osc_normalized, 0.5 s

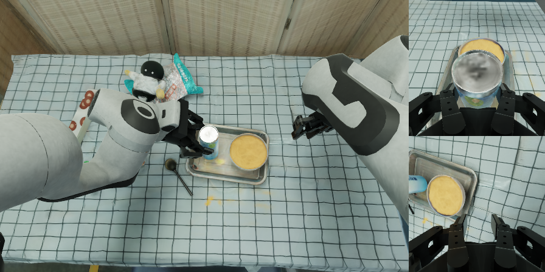R 535 -261 173, -6 27 -96, 21 -94 -28, 36. L 528 -8 112, 1 -75 -66, -100 -3 1, 50. Camera 241 -26 860, 37 4 -93, 5 -100 -2

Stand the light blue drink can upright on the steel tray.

[0.000, 0.000, 0.000, 0.000, 0.000, 0.000, 0.14, 0.000, -0.001, -0.038, 0.000, 0.000, 0.000, 0.76]
